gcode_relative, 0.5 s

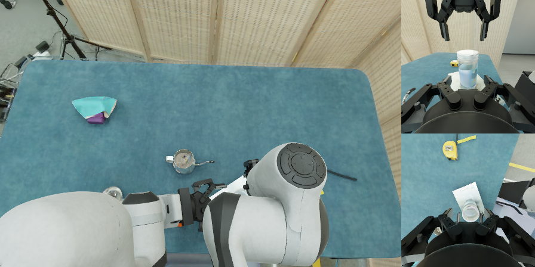R 367 -149 188, 1 0 -100, -97 -24 -1, 85. L 348 -97 95, 21 -94 -26, -98 -21 0, 85. Camera 273 -3 856, 35 0 -94, 6 -100 3

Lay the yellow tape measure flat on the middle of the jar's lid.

T1 G91 G1 X38.9 Y-57.1 Z-9.3 A0.0 B0.0 C0.0 S85.0
T2 G91 G1 X-10.6 Y46.6 Z11.7 A0.0 B0.0 C0.0 S84.9
